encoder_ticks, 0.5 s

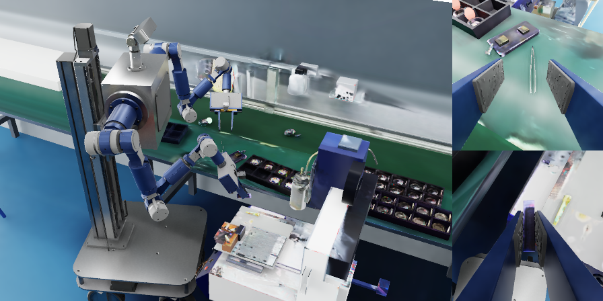R joints -82 101 59 -116 -15 99 15, 414 -105 91, 49 9 -87, 16 -99 -1, 12. L joints -97 -89 62 -123 -65 132 68, 297 316 136, 6 -76 -64, -100 -8 0, 50. Camera 496 -1560 1296, -9 82 -56, 99 10 0
1112,3192,2723,733,1876,3170,2222,12,944,1040,2748,648,1306,3549,2823,50

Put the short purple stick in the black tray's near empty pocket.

1338,3278,2536,1014,2001,3127,2442,0,944,1040,2748,648,1306,3549,2823,50
